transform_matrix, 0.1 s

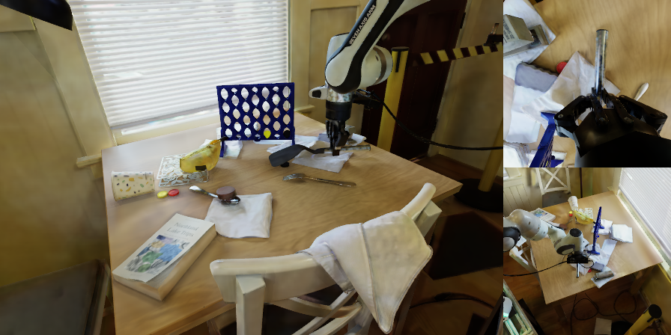R 572 -42 43, 0 2 -100, -79 61 1, 20. Camera 160 718 459, 64 -60 -48, -71 -70 -7
matrix: -0.614 -0.790 0.000 0.572 -0.789 0.614 0.015 -0.042 -0.012 0.009 -1.000 0.043; gripper: 0.020

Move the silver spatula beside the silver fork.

matrix: -0.567 -0.824 -0.004 0.520 -0.824 0.567 -0.005 -0.022 0.007 0.001 -1.000 0.058; gripper: 0.000
